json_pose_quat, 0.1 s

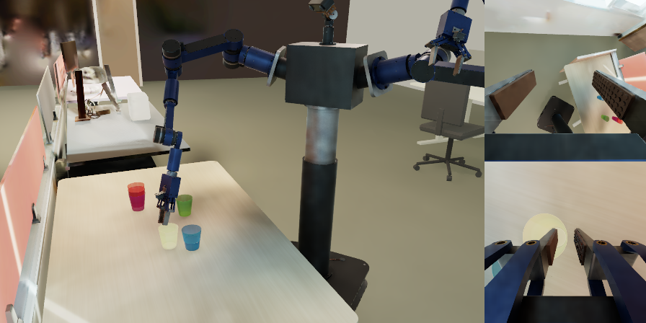R 573 -414 98, 36 0 -93, -35 -93 -13, 24. L 287 481 713, 57 -2 -82, 47 -81 35, 75. Base. Head -47 46. Camera 1718 604 893, -81 -47 -34, -50 87 0
{"right": {"position": [0.573, -0.414, 0.098], "rotation": [0.033, -0.965, 0.185, -0.182], "gripper": 0.024}, "left": {"position": [0.287, 0.481, 0.713], "rotation": [0.100, 0.909, 0.289, 0.283], "gripper": 0.075}, "base": [0.000, 0.000, 0.000], "head": [-0.815, 0.804]}

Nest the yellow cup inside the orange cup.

{"right": {"position": [0.573, -0.414, 0.090], "gripper": 0.026}, "head": [-0.813, 0.804]}
